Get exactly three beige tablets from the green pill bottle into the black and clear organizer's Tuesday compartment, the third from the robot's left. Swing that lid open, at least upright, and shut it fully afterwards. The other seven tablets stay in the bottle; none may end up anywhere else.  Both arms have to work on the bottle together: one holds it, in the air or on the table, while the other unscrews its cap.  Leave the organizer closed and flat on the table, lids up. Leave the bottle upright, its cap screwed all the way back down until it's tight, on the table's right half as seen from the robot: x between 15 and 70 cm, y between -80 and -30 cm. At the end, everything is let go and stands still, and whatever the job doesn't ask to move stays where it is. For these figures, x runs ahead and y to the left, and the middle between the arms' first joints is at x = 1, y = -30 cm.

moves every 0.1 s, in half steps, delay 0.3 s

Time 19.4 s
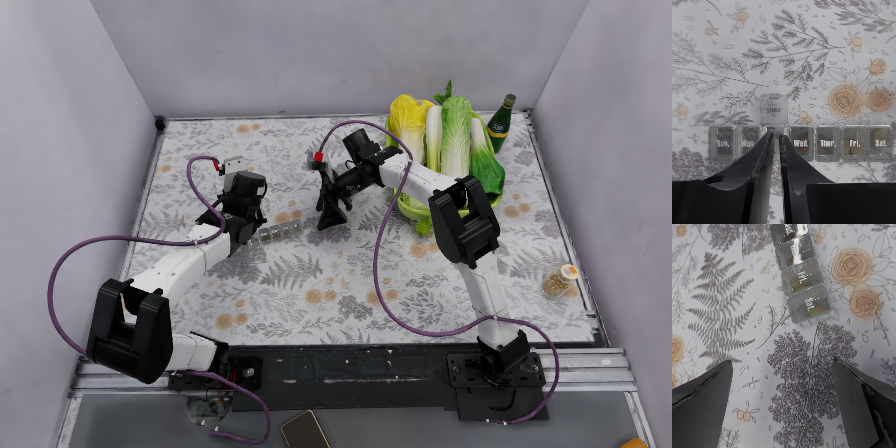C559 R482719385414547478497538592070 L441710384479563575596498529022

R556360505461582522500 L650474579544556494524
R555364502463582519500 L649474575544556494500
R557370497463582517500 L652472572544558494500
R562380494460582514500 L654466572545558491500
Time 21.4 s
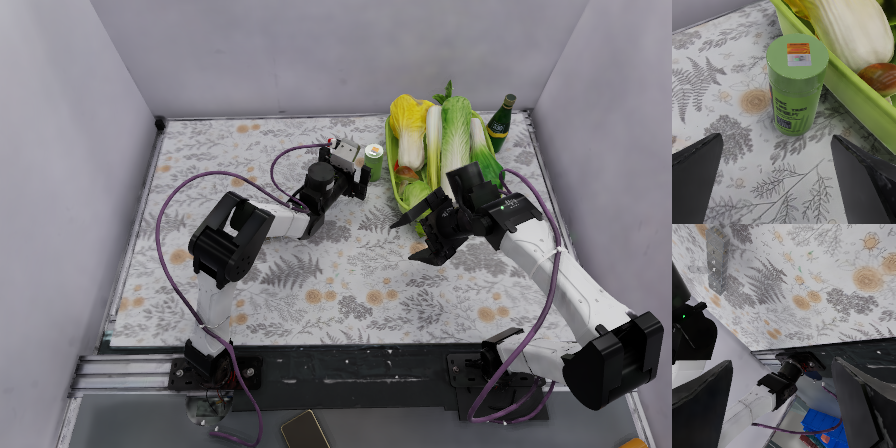C559 R529690354450580533550558436070 L507713420552516584585499448079

R487472519516498509500
R489484514509498506500 L496504501
R492492510505498503500 L496504501
R495498505
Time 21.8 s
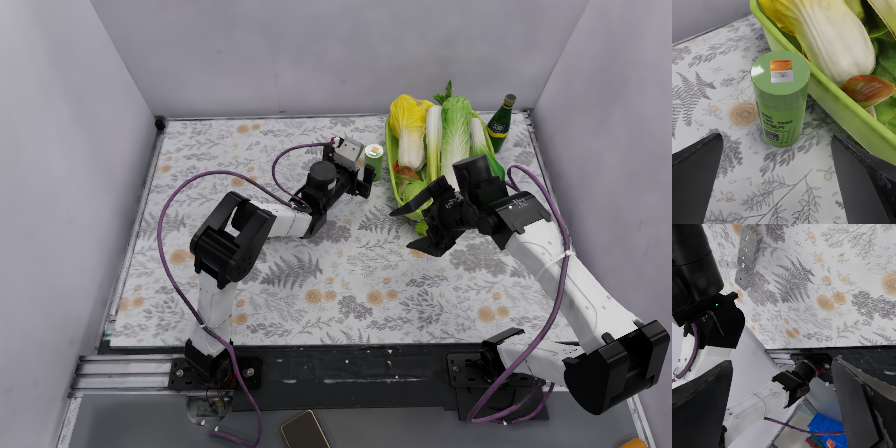C559 R528685357447574540547566441070 L509711420555514583584499445079

hold
hold
R500504500
R500504500
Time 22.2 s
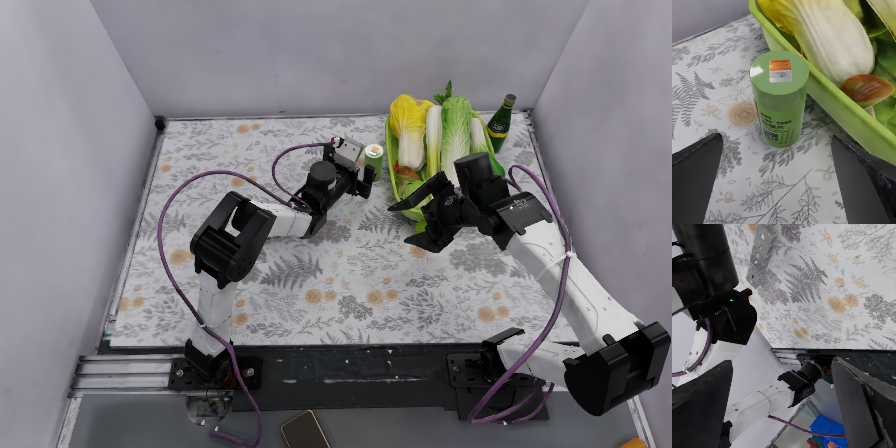C559 R527683359444571542546569444070 L510711420555514583583499445079

R500504500
R500506498
R502506498
R502504498
R502504498
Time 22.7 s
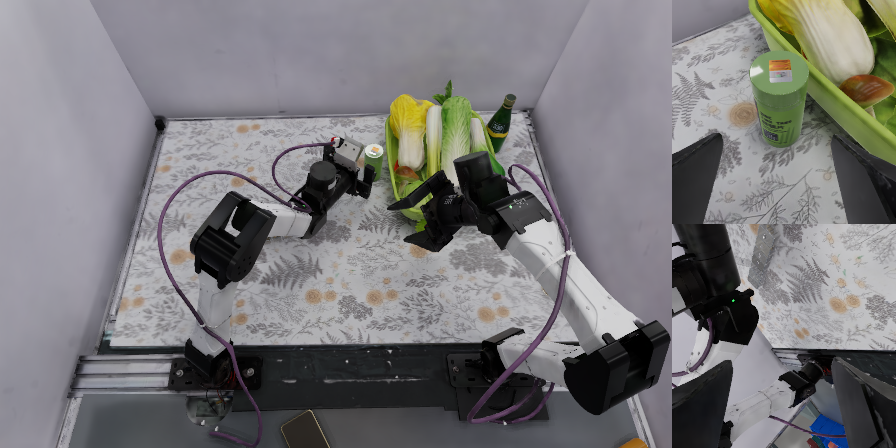C559 R527683359444571542546569444070 L510711420555514583583499445079

R502504498
R506506491494504499500 L503504506502500500500
R511508486487508498500 L506506511
R524506477477518496500 L517518525506500497500
R533502469471526495500 L528524539509500494500
R543492467467534496500 L535530552511500494500
R548488464466538494500 L537536556511500494500
R550486466466540494500 L535532552511500494500
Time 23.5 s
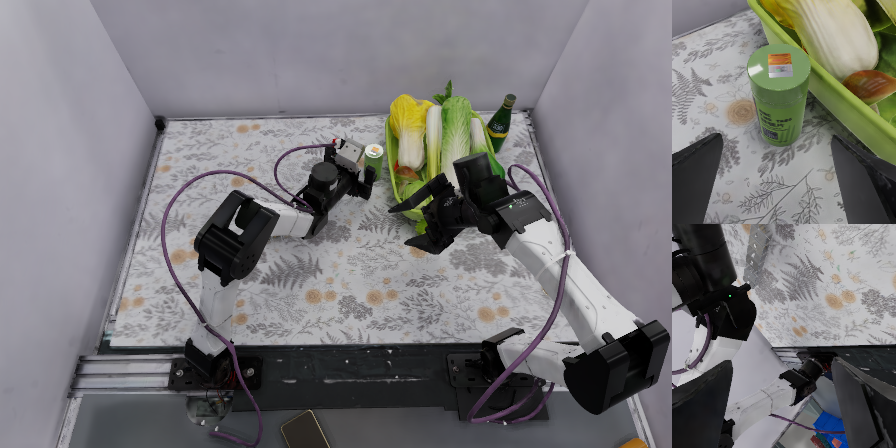C559 R528683357446574540545565439070 L511714421555514583583499445079

R548484466469538496500 L531526547511500494500
R541488472475534497500 L523522536509500494500
R538492474479528496500 L520518529509500494500
R529494480485522497500 L514514522507500497500
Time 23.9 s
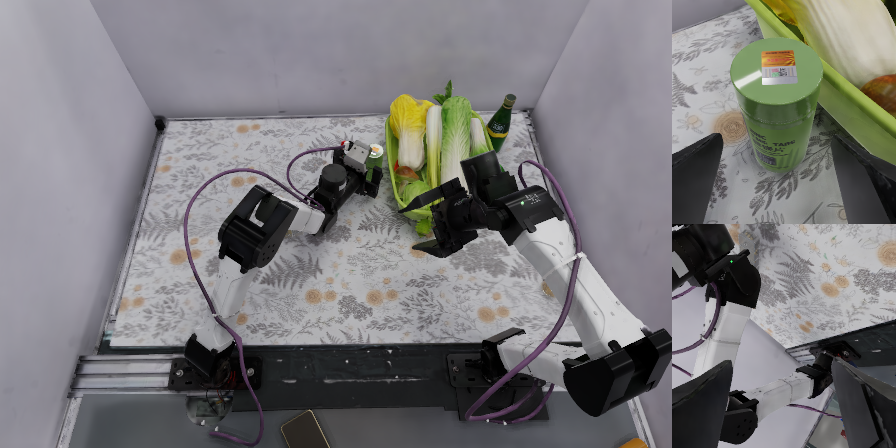C559 R533680353453580536533554423070 L516725430555511583583499445079

R524494487489516496500 L511510516506500497500
R519498490493512497500 L506504511
R515498493497508496500 L506496509
R513502495497506496500 L505492507506500497500
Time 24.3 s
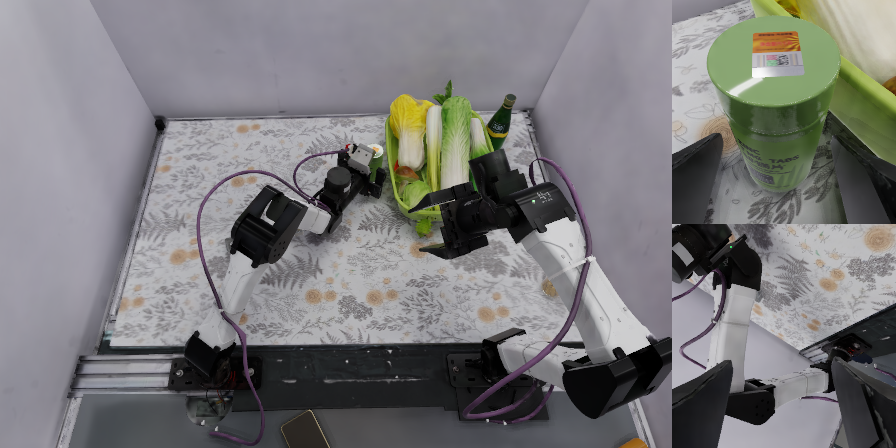C559 R536678351456583534525548416070 L519730433555510583583499445079

R511502496499506496500 L505490507
R511502496499506496500 L503488506
R511500496499506496500 L503488506
R509500494 L503488506
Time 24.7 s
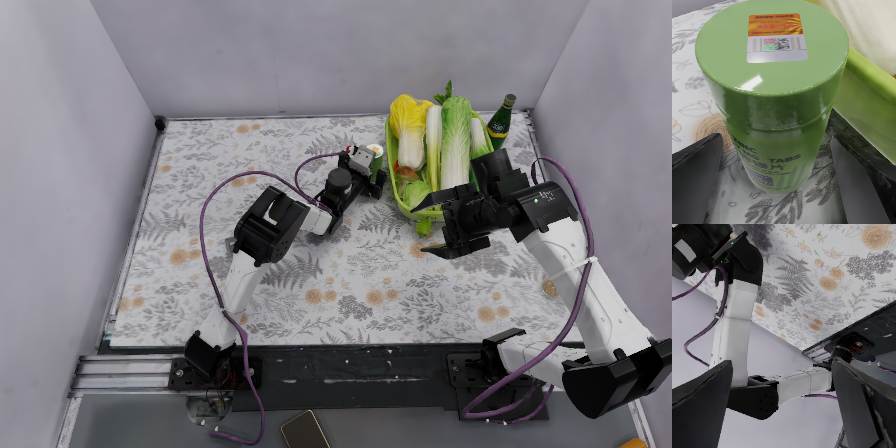C559 R536678351457584533524547415070 L519732434555509583583499445079

R507500495 L503488506
R504498497 L503490504504500499460
L500494502502500500460
L500498500500500500460
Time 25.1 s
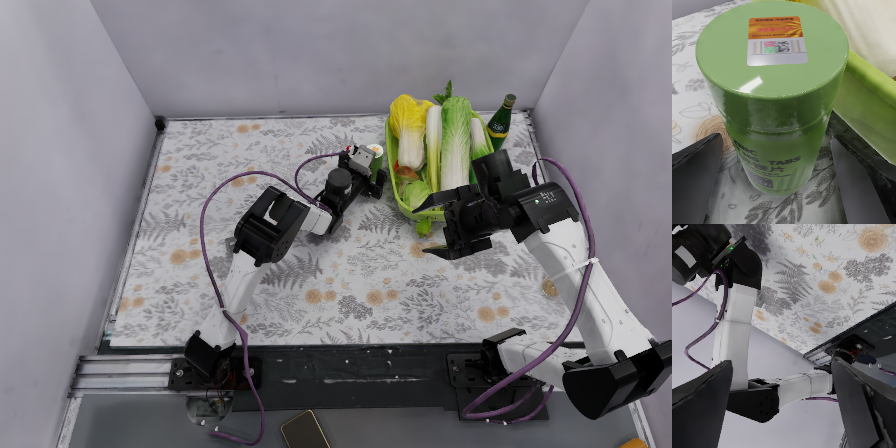C559 R537678351459584534523546414070 L519731434555508583583499445079

L500500500500500500460
L500500500500500500460
L500500500500498500460
L490492500498500500490
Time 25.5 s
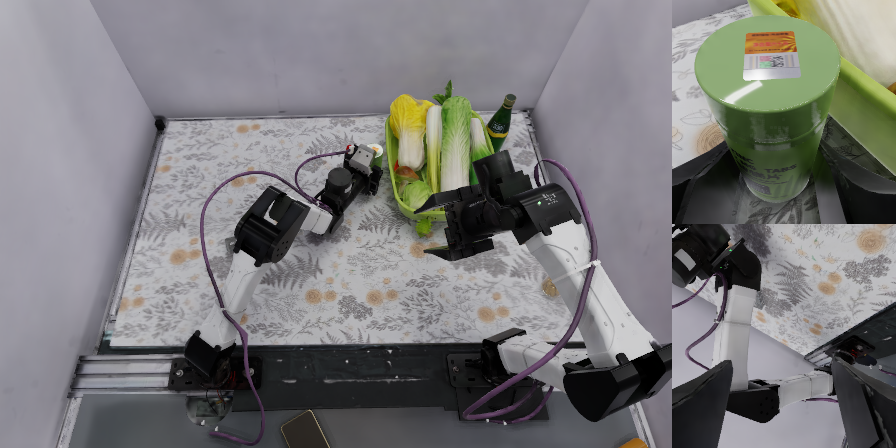C559 R537678351459585534523546414070 L519730434555507583583499445049

L483486497
L475458497496500503490
L468430494
L464404482500498502490
L464378474508496500490
L471388443515494501490
R500502502 L477414411517490503490
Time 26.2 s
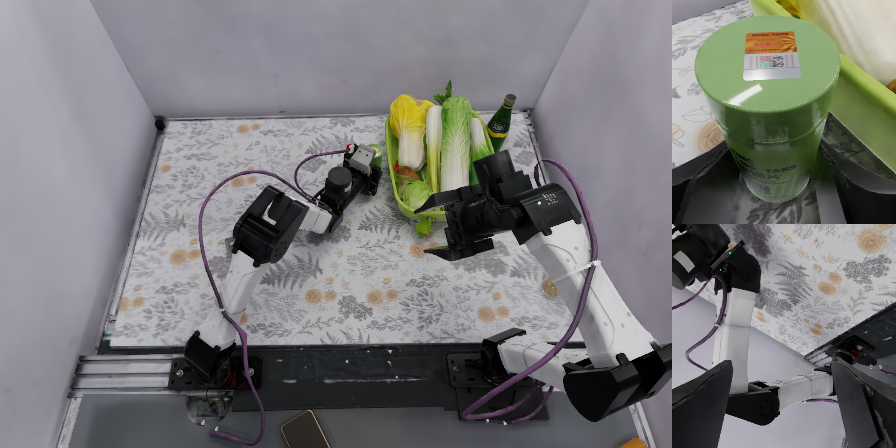C559 R537678351459585534523546414070 L518729433555510583583499445049

R496506509498500498500 L483452379516490507490
R489512518495500495500 L494470363516490507490
R475526537486502489500 L496470362518490507490
R464538554478502482500 L485460370521488504490
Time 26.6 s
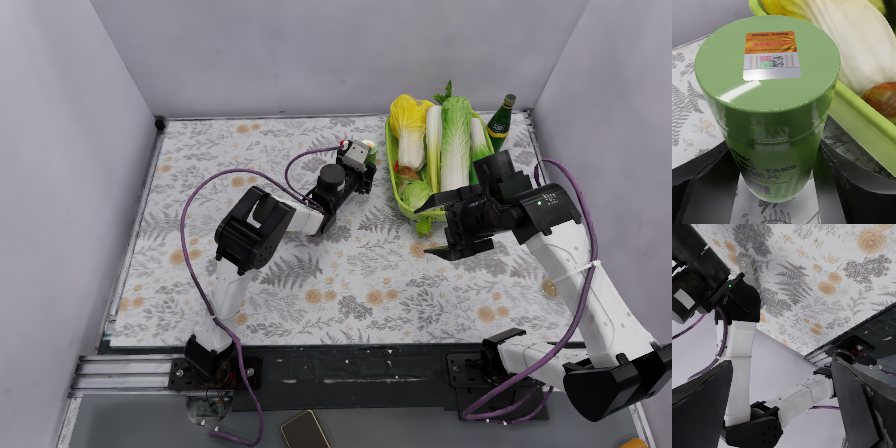C559 R537678351459585534523546414070 L514720423552510585585504447049

R451548562473502477500 L479452380523486504490
R449556563471502475500 L477452382521484502490
R453554560470502473500 L480456398518486501490
R456552557470502473500 L481462410515488501490
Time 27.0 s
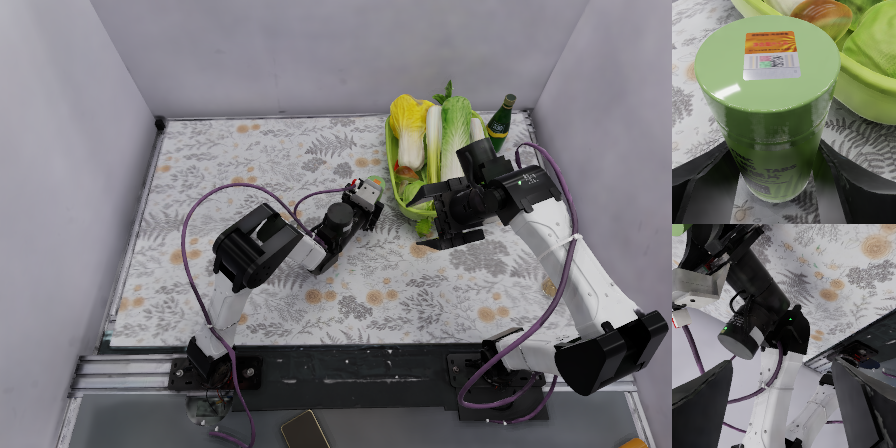C559 R532682359465590526525536410070 L516725399552513584583514446049

R462544548473502477500 L480466439512490500490
R468540537476502480500 L478470459510492498490
R479528518483500485500 L478466482507492495490
R485518507488500490500 L482464491507494493490
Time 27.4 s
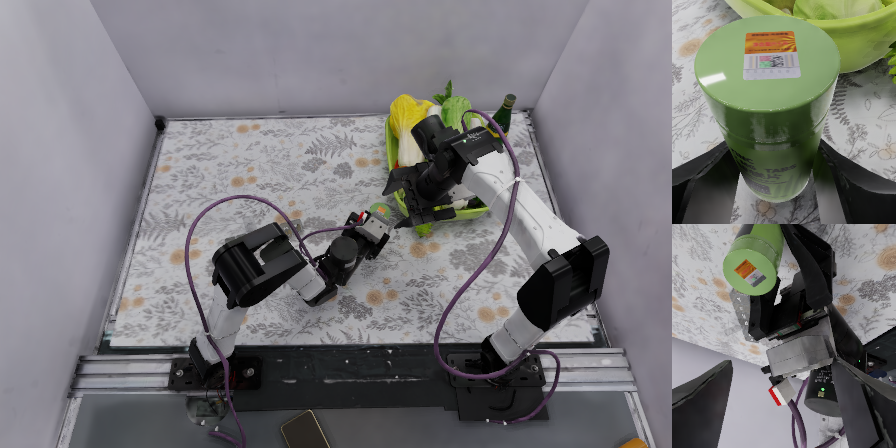C559 R524688370474595516528523407070 L517725384551512585583521448049

R495512495492500491500 L483464495505494493490
R502508487493500493500 L485466495505496493490
R503510485493500493500 L485470495505496493490
R503510485493500493500 L485470495505498495490
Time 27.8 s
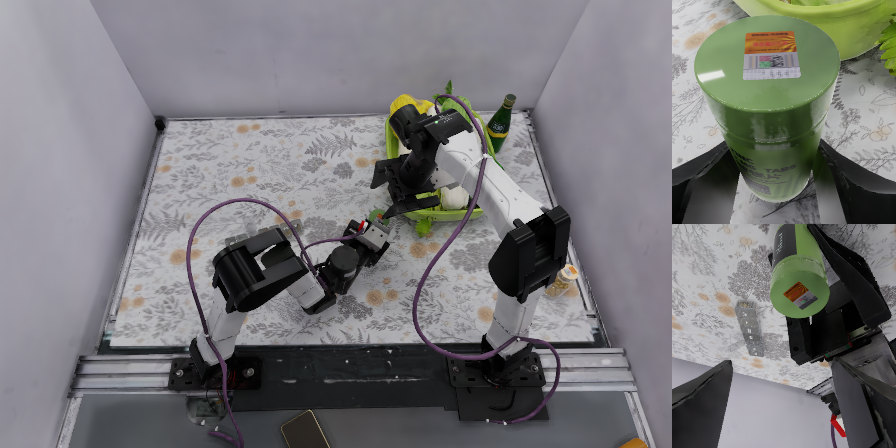C559 R519692377478597510529516406070 L516724381549511587584523450049

R503512485493500493500 L489474496505498495490
R502510487495500495500 L493480497
R502510487495500495500 L498492498
R502506491 L498504498
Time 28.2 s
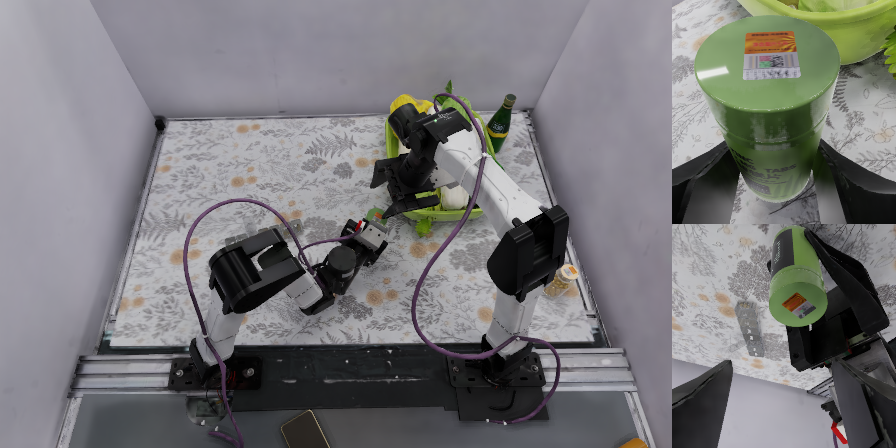C559 R519691377479597509529515406070 L514722380548510587584522451049

R503506495 L500508498
R504506497 L502506500
L502506500
L502506500
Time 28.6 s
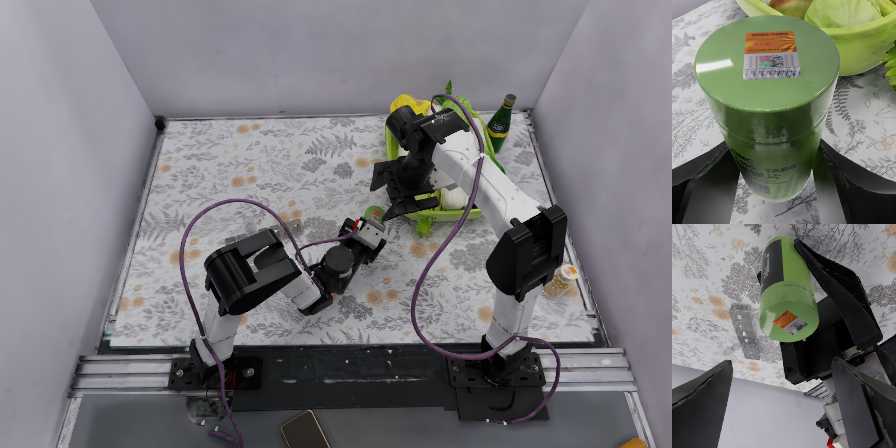C559 R519692375481598508529513405070 L514720380547507588585521452049

L502506500
L502506500
L500506500
L500506500
L500506500
R496506503502494502500 L500506500
R493512507506490501500 L500506500
R487528509508482500500 L500506500
R481540510510474500500 L500504500
R479546508510472500500 L500504500
R479546508510474500500 L500504500
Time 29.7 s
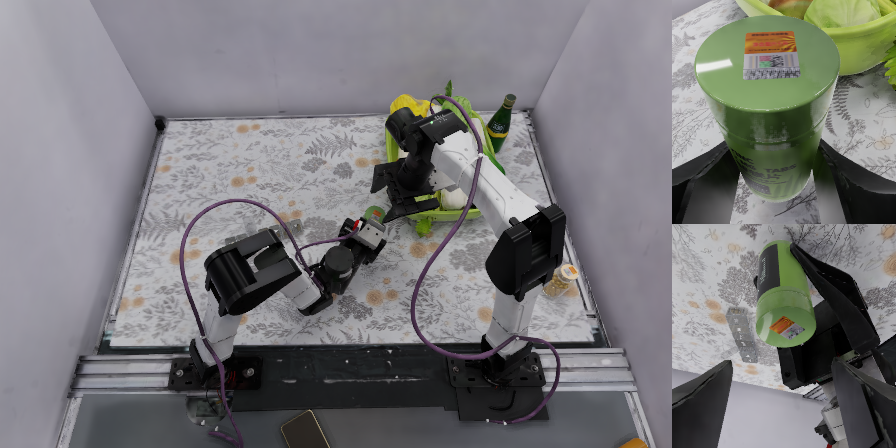C559 R519694375482598507530512405070 L514720380547507588585521452049

R483540509506480501500 L500504500
R487534509504486501500 L500504500
R491522508504492501500 L500504500
R493516503504494501500 L500504500
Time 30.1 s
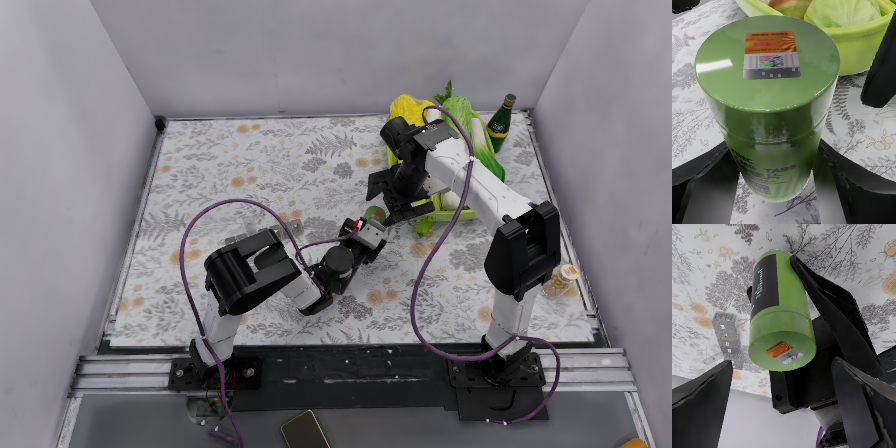C559 R518700375482598506539513409070 L514720380547507588585521452049

R493508503504494501500 L500504500
R494504503504494501500 L500504500
R494502503504494501500
R496500503502494502500
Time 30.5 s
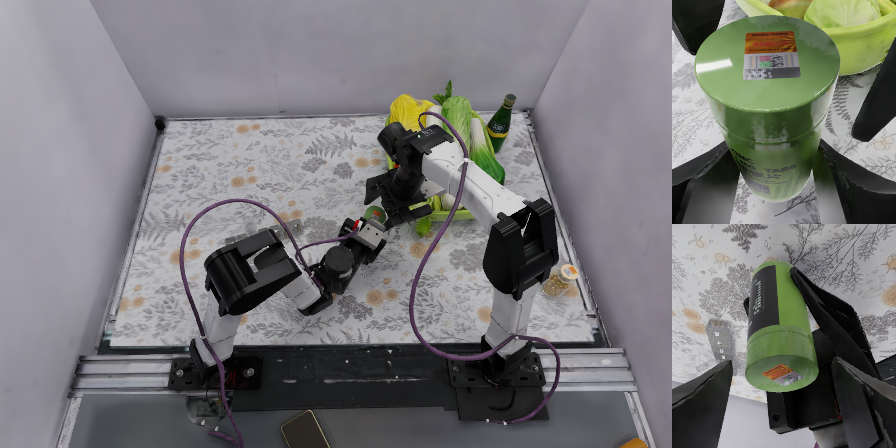C559 R517704375482598506542513410070 L514720380547507588585522452049

R496500503
R496500503
R496500503502496500460
R496500503502498500460
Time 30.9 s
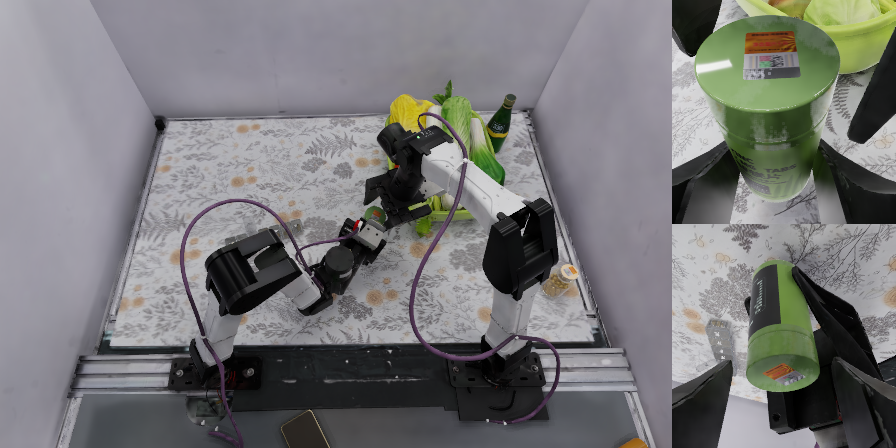C559 R517704375482598506542513410070 L514720380547507588585522452049

R496500503502498500460
R496500503502500500460
R496500503502500500460
R496500503500500500460
